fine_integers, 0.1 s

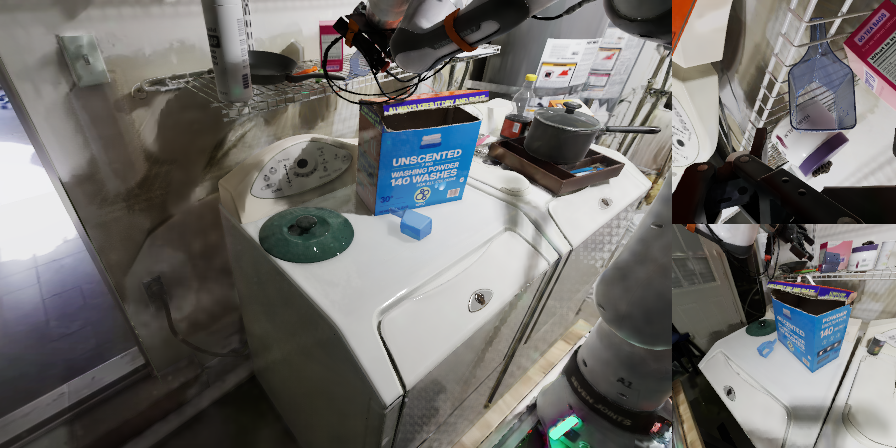R 774 -148 399, 71 -45 -54, 70 40 60, 88. Camera 6 528 555, 66 -48 -58, -59 -81 1
77400,-14799,39874,13319,16725,1284,8800

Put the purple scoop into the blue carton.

77796,-14966,40366,13417,16521,1171,8800
